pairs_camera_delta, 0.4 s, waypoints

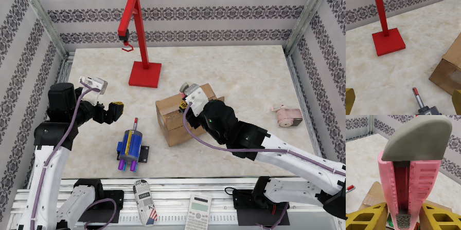R 51 -48 774, -48 -55 68, 79 -62 6, 29. L -217 -53 801, 40 -40 82, 88 40 -24, 93. Camera 956, -2 -49 -87

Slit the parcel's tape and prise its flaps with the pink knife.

R: position x=+1 y=+7 z=-15 rotation rx=+15.2 ry=-11.9 rz=-17.9 grip=-29 | L: position x=+0 y=+0 z=+0 rotation rx=+0.1 ry=+0.0 rz=+0.0
